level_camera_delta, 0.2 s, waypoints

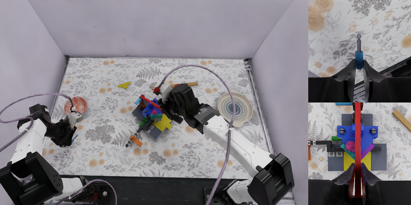R 37 724 339, -58 65 48, 62 -2 78, 10. L -397 835 225, 22 96 14, 80 -10 -59, 12. Camera 909, 0 89 46, 100 0 0

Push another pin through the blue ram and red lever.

R500500500500500500490 L540486513489494489488
